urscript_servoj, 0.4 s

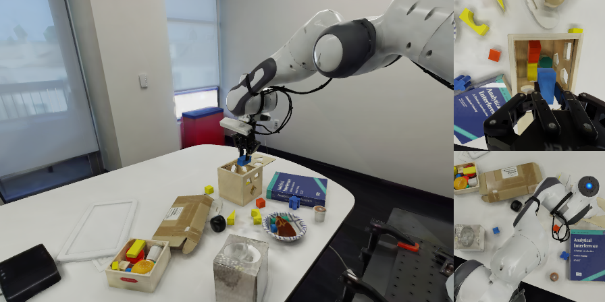R joints -17 61 -7 -65 10 132 66, 739 -284 184, 10 0 -99, 99 -5 10, 29. Camera 153 509 597, 61 -71 -36, -76 -64 -3
servoj([-0.2917, 1.0726, -0.1307, -1.1299, 0.1706, 2.3006, 1.1457])
rq_move(170)

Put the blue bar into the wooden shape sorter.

servoj([-0.2957, 1.1232, -0.1274, -1.0857, 0.1728, 2.3088, 1.1379])
rq_move(255)
